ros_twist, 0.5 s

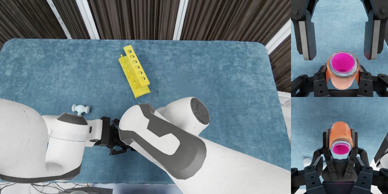R 276 68 153, -5 57 -82, -100 -8 0, 54. L 274 66 87, 7 -82 -57, -100 -9 1, 41. Camera 137 -12 849, 39 5 -92, 9 -100 -2

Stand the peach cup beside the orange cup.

right_twist: {linear: {x: -0.005, y: -0.004, z: -0.027}, angular: {x: 0.00, y: 0.00, z: 0.00}}
right_gripper: {position: 0.054}
left_twist: {linear: {x: 0.000, y: 0.000, z: 0.000}, angular: {x: 0.00, y: 0.00, z: 0.00}}
left_gripper: {position: 0.001}
